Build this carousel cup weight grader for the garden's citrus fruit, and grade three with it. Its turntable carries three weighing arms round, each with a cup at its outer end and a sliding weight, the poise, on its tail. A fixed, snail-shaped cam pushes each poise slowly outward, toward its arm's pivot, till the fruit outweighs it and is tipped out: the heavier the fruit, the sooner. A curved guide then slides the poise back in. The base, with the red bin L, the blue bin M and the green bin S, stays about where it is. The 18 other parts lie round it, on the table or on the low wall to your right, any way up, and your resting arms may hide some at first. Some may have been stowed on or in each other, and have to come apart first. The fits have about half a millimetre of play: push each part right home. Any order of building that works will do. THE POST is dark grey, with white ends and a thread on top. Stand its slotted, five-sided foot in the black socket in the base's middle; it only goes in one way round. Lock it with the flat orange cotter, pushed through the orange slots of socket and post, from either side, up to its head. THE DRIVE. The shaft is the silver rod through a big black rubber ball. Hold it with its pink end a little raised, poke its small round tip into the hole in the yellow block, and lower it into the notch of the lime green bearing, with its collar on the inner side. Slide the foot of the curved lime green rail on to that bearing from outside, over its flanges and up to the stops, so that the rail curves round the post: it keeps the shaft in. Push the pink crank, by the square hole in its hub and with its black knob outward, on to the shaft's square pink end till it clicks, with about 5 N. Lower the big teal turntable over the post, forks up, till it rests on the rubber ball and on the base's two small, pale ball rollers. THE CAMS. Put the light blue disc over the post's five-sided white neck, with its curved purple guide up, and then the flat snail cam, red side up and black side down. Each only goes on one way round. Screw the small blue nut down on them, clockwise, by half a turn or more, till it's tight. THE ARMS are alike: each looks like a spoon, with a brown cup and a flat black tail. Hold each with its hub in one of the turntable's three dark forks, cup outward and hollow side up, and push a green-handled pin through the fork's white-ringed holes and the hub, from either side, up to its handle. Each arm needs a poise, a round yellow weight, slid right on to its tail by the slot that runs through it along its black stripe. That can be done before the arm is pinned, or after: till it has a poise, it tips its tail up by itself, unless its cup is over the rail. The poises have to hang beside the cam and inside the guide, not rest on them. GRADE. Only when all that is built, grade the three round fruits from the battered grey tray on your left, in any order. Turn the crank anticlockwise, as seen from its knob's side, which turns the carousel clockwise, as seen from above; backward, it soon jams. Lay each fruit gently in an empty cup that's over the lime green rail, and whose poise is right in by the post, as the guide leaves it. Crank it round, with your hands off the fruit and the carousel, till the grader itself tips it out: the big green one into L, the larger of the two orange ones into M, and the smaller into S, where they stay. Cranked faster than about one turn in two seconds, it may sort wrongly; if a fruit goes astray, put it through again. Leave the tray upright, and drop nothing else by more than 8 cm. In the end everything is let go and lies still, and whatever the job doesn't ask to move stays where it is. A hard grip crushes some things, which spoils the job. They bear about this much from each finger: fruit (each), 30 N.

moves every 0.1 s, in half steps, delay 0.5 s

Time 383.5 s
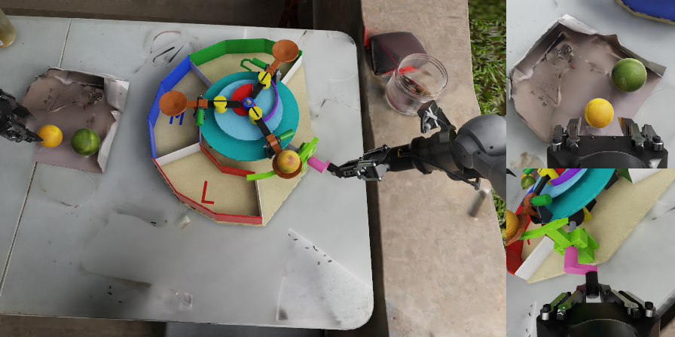C569 R542719333426567507551550570018e620620254 L383713353523597512547500412056e367606260

R487472481e501474482
R483476477
R481484475
R481490475
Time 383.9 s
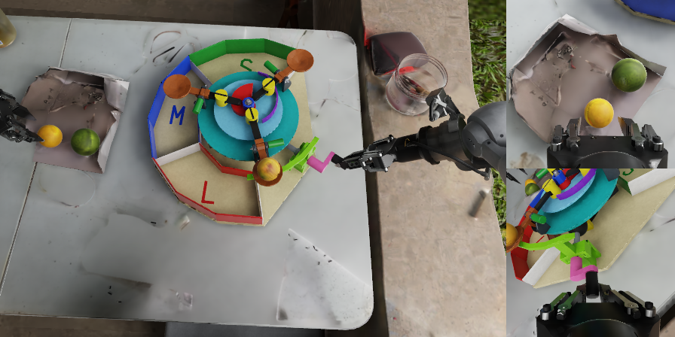C569 R543712334426567507551550570018e620617253 L383713353523597512547500412056e367606260

R485494479
R483500479e498484494
R483506477e496480496
R485506479
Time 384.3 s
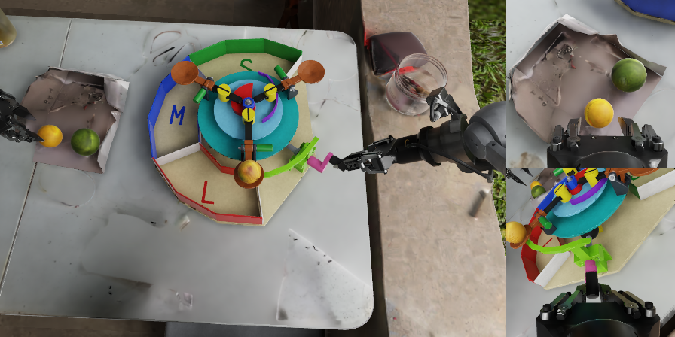C569 R541707331426567507552549570018e621614249 L383713353523597512547500412056e367606260

R483512479
R485518481
R489516485
R493518490e496490508
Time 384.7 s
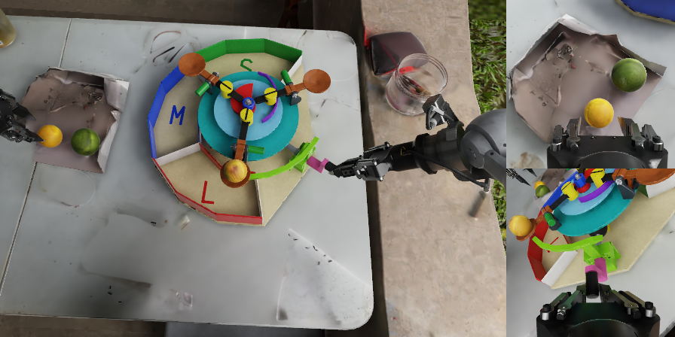C569 R538706327426567508552550570018e622613247 L383713353523597512547500412056e367606260

R492524492e493490512
R494522492
R498522498
R500526500
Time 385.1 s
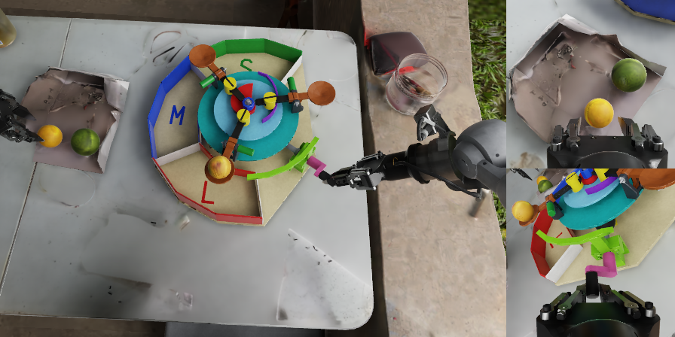C569 R535708323426567507551550570018e622613246 L383713353523597512547500412056e367606260

R500524502
R504522506
R507524510
R507520510
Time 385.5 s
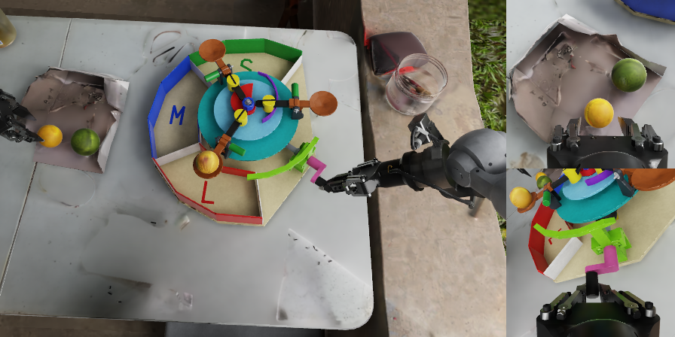C569 R534712321426567507551550570018e621612247 L383713353523597512547500412056e367606260

R509516514
R513516517
R513512517
R513508519
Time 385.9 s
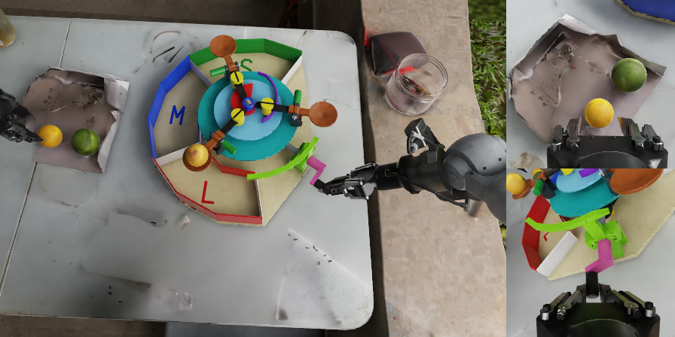C569 R534718322426567507551550570018e620613251 L383713353523597512547500412056e367606260

R517506523
R517504523
R517498523
R517494523
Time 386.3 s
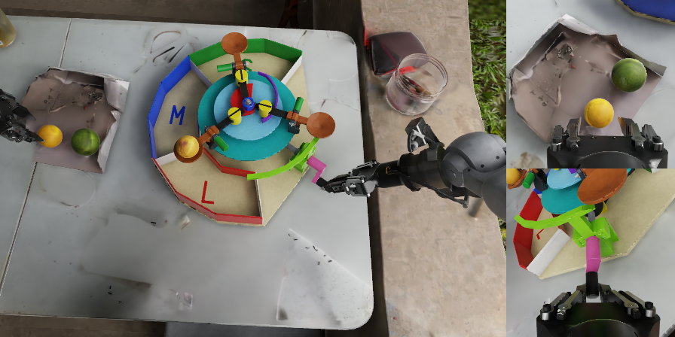C569 R536721324426566507551550570018e619614254 L383713353523597512547500412056e367606260

R515494519
R513486519
R515480519
R513470519
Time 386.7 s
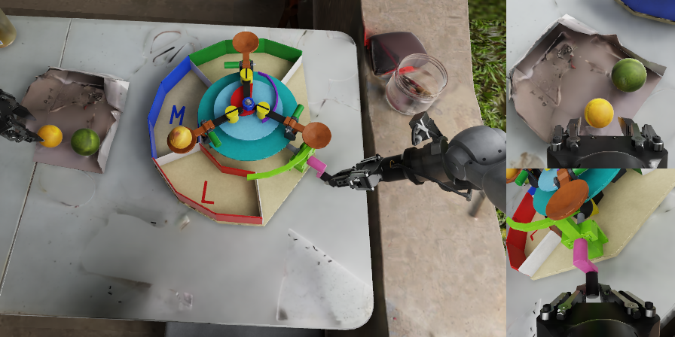C569 R539722328426567507551550570018e617614257 L383713353523597512547500412056e367606260

R509466516
R504464508
R500464500
R494464494
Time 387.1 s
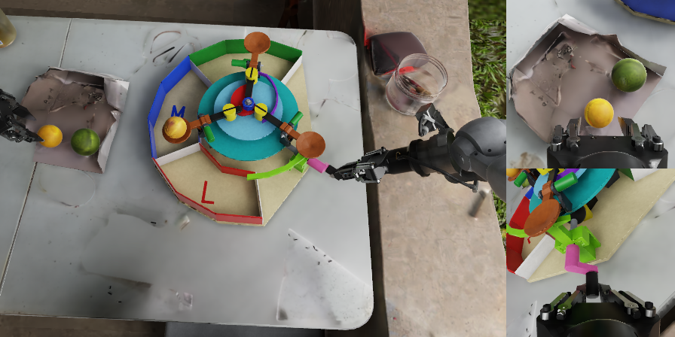C569 R541720332426567507551550570018e617614258 L383713353523597512547500412056e367606260

R491468488
R492482492
R498494496
R500498500
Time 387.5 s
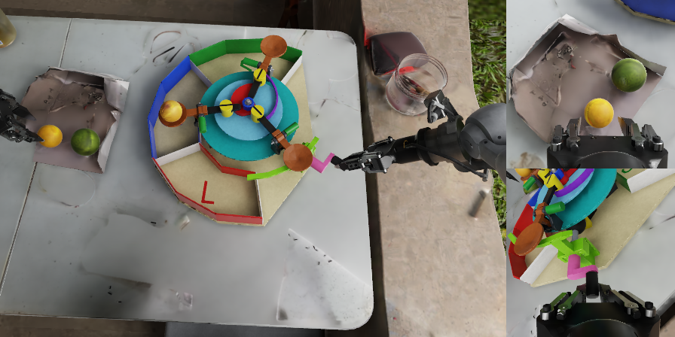C569 R543713334426567507551550570018e617612257 L383713353523597512547500412056e367606260

hold
L502516502500500500510
L504530502500500500510
L502524498500500500507
